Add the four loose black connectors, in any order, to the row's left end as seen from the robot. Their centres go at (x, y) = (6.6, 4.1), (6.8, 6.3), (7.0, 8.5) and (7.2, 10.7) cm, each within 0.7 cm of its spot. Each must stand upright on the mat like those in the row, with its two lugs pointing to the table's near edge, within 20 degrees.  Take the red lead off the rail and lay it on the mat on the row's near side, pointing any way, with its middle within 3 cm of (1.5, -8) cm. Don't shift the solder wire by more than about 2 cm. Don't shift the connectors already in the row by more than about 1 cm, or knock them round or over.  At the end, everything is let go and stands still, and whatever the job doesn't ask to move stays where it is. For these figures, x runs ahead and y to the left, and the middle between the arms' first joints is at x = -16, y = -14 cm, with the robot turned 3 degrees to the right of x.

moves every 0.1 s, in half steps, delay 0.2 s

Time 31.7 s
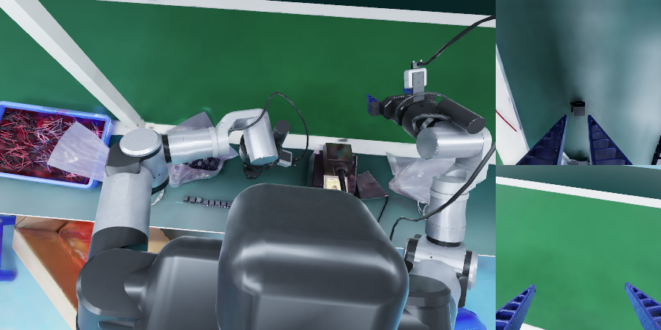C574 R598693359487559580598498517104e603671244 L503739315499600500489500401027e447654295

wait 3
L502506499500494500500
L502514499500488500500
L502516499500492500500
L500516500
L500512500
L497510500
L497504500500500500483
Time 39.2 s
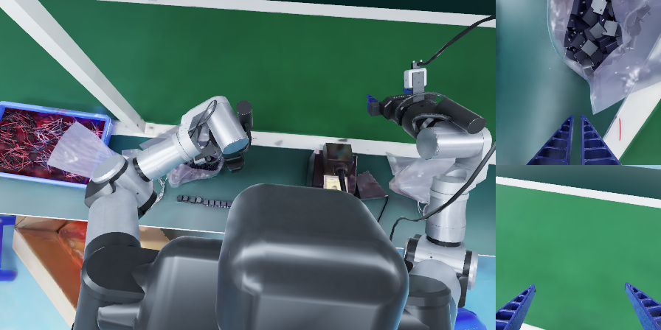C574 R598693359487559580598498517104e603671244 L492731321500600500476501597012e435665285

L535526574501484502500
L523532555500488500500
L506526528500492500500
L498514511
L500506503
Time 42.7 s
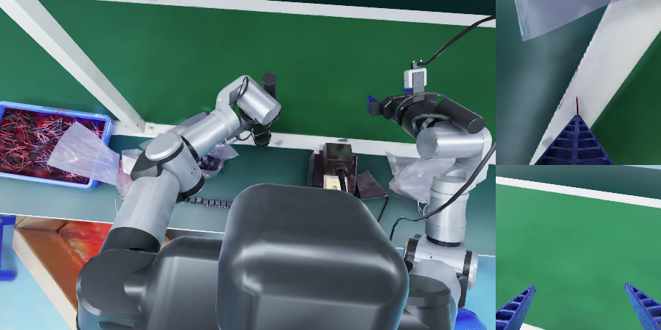C574 R598693359487559580598498517104e603671244 L510742342504600501463500593002e462655293

L502496499
L502490499
L502476496
L502468493
L509468488
L510474483
L509484488
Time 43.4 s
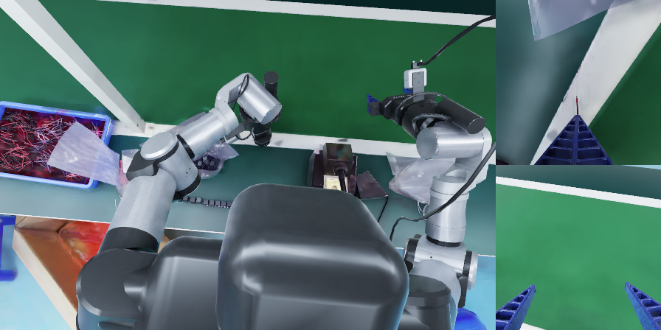C574 R598693359487559580598498517104e603671244 L510738341503600501463500593002e460655294

L503494498e492490506
Le495490506
L499496506
L500496503
L501496502
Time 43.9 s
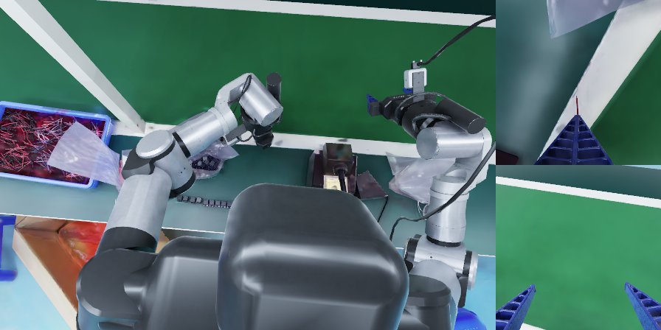C574 R598693359487559580598498517104e603671244 L511735338504600500463501593002e457654294

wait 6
L494504482
L488506464
L477508430
L474504408500504500499
L470504390500508500499
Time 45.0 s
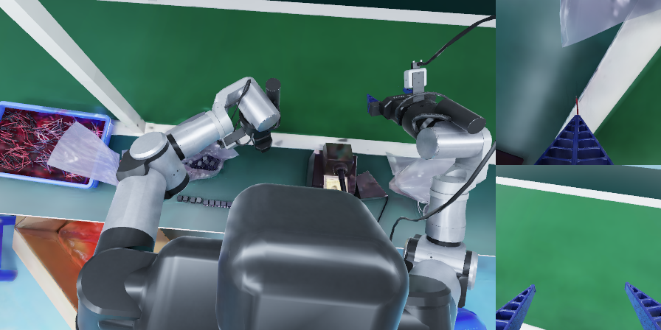C574 R598693359487559580598498517104e603671244 L509735334504600501462500593002e452656293

L470502385500508500499
L467502382500506500499
L469502381499506498499
L468502379499506498499e445530453
L466500381500506500499
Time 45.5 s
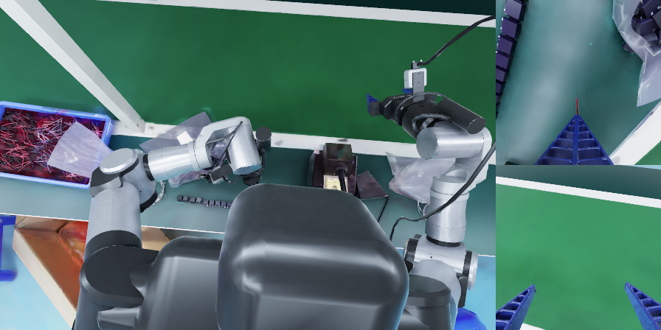C574 R598693359487559580598498517104e603671244 L501736307503600501465500594002e434664286

L470500385499506498499
L472500396499506498499
L477514420
L485528439
L492532469e488498494
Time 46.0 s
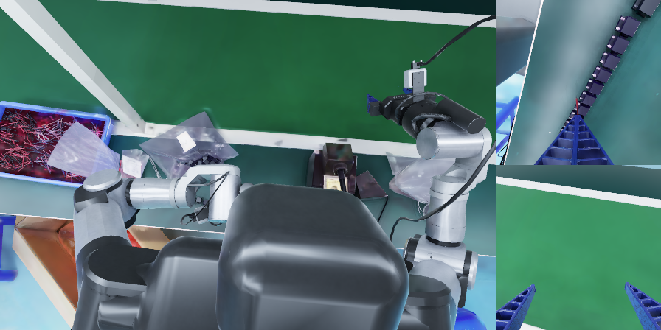C574 R598693359487559580598498517104e603671244 L493736280503600501469500595002e423669276

L499530488e495494504
L500520503
L498514501
L500508500
L500508500
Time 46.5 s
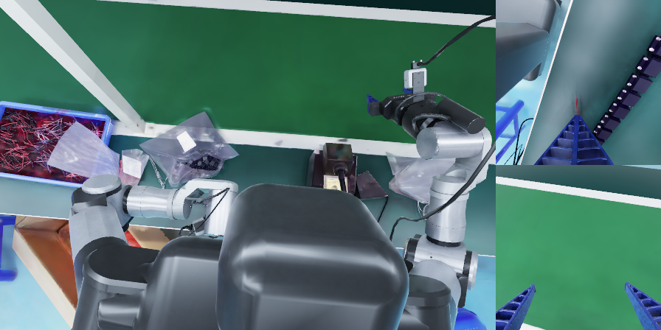C574 R598693359487559580598498517104e603671244 L491742274503600501469500595002e421670274

L501504502500502500514
L500502500500500500513e500494507
L502502499500500500510e500494507
hold
hold
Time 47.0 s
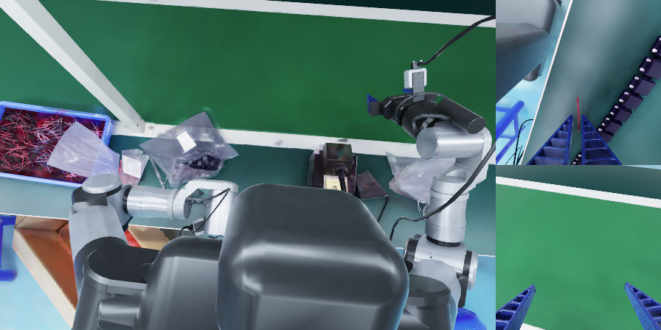C574 R598693359487559580598498517104e603671244 L491743274503600501469500595013e421670274

hold
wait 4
L500492500
L500484500
L500464507
L500450513
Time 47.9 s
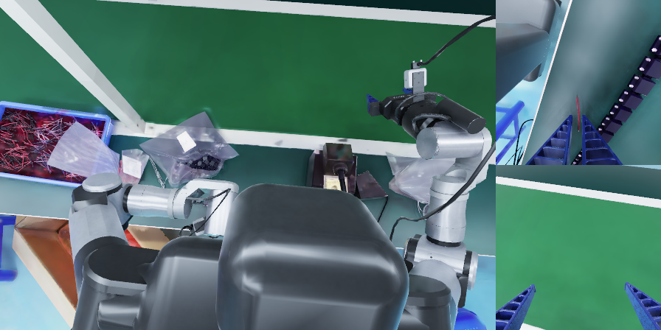C574 R598693359487559580598498517104e603671244 L491742274503600501470500595014e421669275

L502440519
L500436517e500462537
L501448514e500460537
L500462513
L499480506
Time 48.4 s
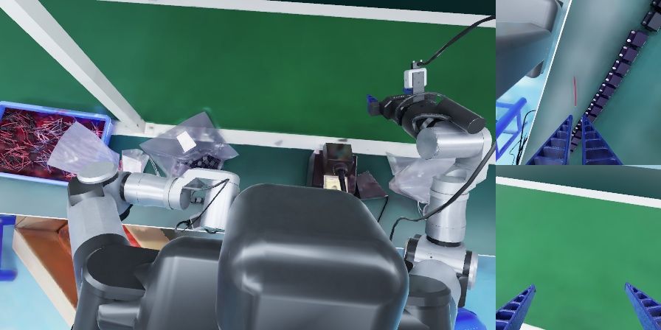C574 R598693359487559580598498517104e603671244 L491730276503600500469501595014e422664280

L498492504
hold
hold
hold
hold
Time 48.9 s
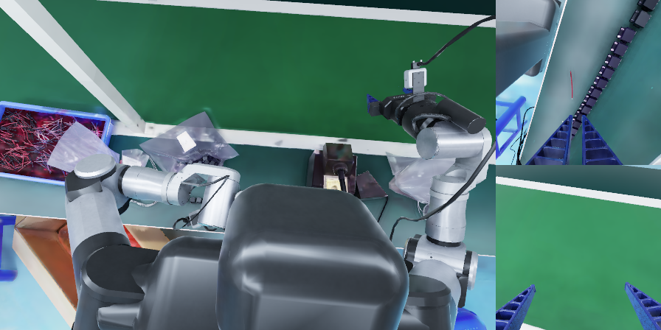C574 R598693359487559580598498517104e603671244 L491726278503600501470500595014e422661283

hold
hold
hold
hold
hold
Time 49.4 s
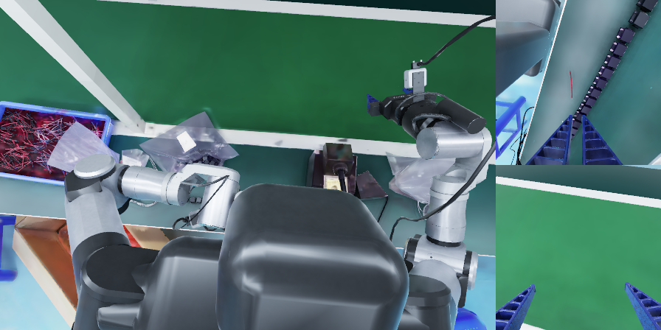C574 R598693359487559580598498517104e603671244 L491726278503600501470500595014e422661283

hold
hold
hold
hold
hold
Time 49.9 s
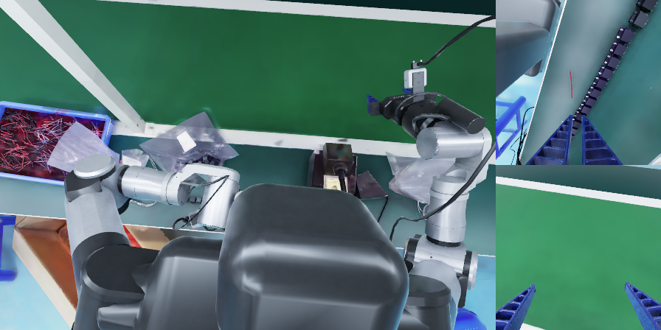C574 R598693359487559580598498517104e603671244 L491726278503600501470500595014e422661283

done
